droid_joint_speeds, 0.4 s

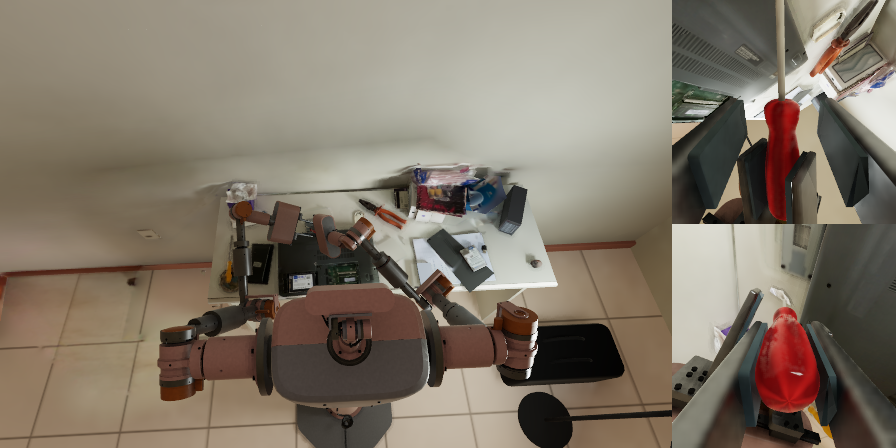R joints 136 -104 -130 -81 12 82 119, 497 90 159, 55 40 -73, -74 -18 -65, 20. L joints -114 -107 88 -91 -43 103 -74, 514 99 140, 2 -85 -53, 82 -29 50, 40. Camera -156 27 1384, 48 -1 -87, -4 -100 -1

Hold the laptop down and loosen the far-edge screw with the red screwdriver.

[-0.01, 0.08, 0.04, -0.11, 0.04, 0.06, -0.03, 1.00, 0.00, 0.00, 0.00, 0.00, 0.00, 0.00, 0.00, 0.51]
